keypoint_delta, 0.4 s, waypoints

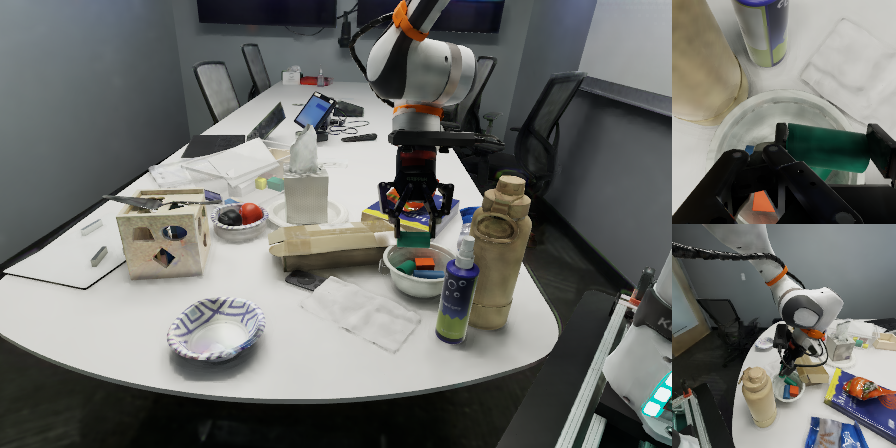R 155 339 649, 0 88 -47, -100 0 -1, 60. Camera 467, 1 44 90, 100 -3 0

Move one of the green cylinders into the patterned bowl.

R358488413464518543544519543
